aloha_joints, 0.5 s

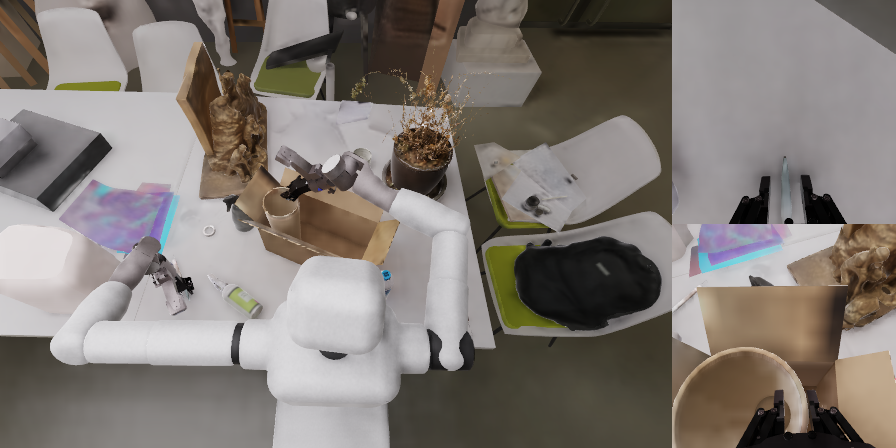R joints 90 11 -89 -71 79 44 16, 509 171 272, 21 68 -70, 94 -33 -4, 21. L joints -37 92 68 -87 39 -57 -38, 238 525 21, -11 -7 -99, -52 85 0, 28. Camera -140 2 1215, 49 0 -87, 3 -100 1
[-0.640, 1.606, 1.195, -1.515, 0.674, -0.990, -0.670, 0.40, 1.577, 0.199, -1.560, -1.241, 1.376, 0.772, 0.277, 0.30]

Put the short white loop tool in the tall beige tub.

[-0.630, 1.584, 1.206, -1.497, 0.688, -0.972, -0.663, 0.19, 1.609, 0.202, -1.541, -1.245, 1.393, 0.806, 0.280, 0.31]
